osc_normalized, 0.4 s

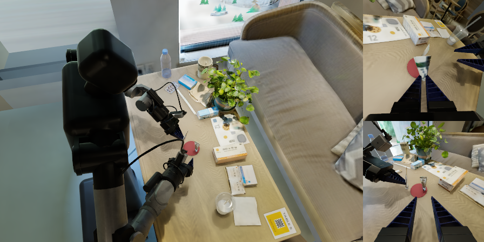R 309 -106 109, 64 65 -40, 71 -71 -2, 40. L 321 23 70, 51 -66 -55, -56 -74 37, 12. Camera 121 -600 1214, 16 53 -83, 96 -29 0

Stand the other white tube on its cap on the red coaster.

[0.000, 0.000, 0.000, 0.000, 0.000, 0.000, 0.22, 0.126, -0.084, -0.054, 0.187, -0.519, -0.126, 0.84]
